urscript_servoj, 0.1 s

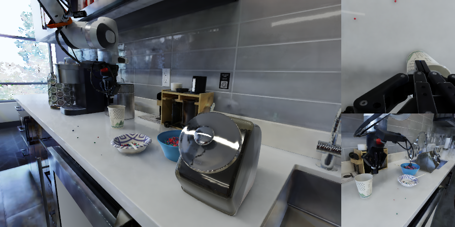R joints -1 9 20 -112 -2 124 27, 575 188 151, 4 3 -100, 15 99 4, 4. Camera -6 -442 280, 86 46 -22, 48 -88 3
servoj([-0.0252, 0.1626, 0.3473, -1.9550, -0.0417, 2.1623, 0.4740])
rq_move(244)

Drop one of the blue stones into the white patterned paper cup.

servoj([0.0163, 0.3029, 0.3363, -1.7641, -0.1161, 2.0621, 0.5606])
rq_move(255)
